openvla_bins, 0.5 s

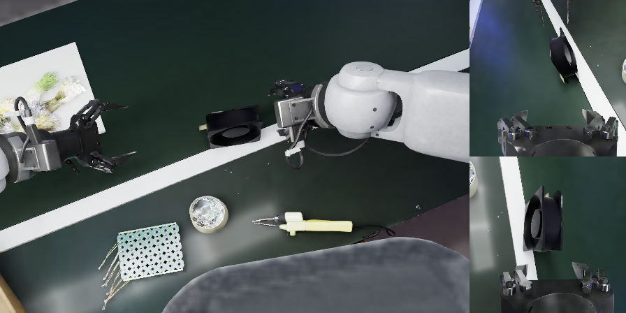R 80 -89 890, -31 -4 95, -21 -97 -11, 70. L -203 -51 852, 58 -22 79, 15 97 17, 87. Camera 954, 0 -29 -96

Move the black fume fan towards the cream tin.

112 128 121 97 149 130 218 124 128 126 123 128 126 254
